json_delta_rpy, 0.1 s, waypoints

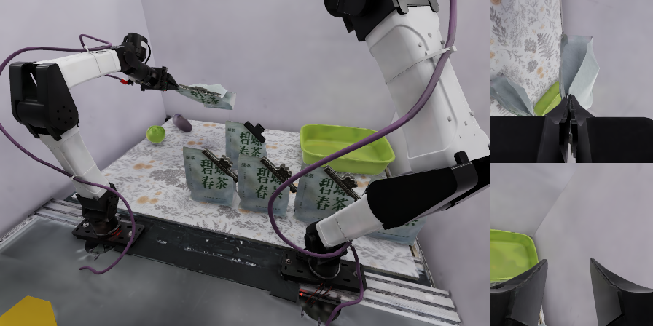R 236 -332 563, 92 -38 6, -35 -74 57, 48. L 435 241 305, 81 -12 -58, 58 -6 82, 0. Camera -365 -186 576, 80 17 -57, 20 -98 -1

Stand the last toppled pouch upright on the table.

{"right": {"position": {"x": 1.8, "y": -2.9, "z": 2.3}, "rotation": {"roll": -0.9, "pitch": -1.3, "yaw": 1.3}}, "left": {"position": {"x": -30.5, "y": 32.7, "z": -20.7}, "rotation": {"roll": 1.2, "pitch": 9.6, "yaw": 0.3}}}
